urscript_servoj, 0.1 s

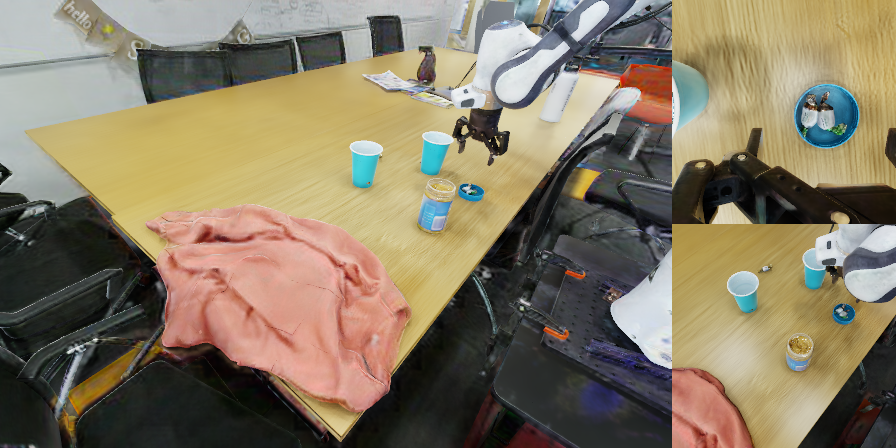R joints -38 12 11 -133 -25 146 -88, 463 -266 114, -3 -21 -98, -98 19 -1, 88. Camera 252 697 533, 46 -65 -60, -79 -61 5
servoj([-0.6626, 0.2070, 0.1869, -2.3204, -0.4365, 2.5560, -1.5275])
rq_move(0)

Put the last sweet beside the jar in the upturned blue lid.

servoj([-0.6803, 0.1810, 0.2060, -2.3388, -0.4108, 2.5388, -1.5464])
rq_move(1)
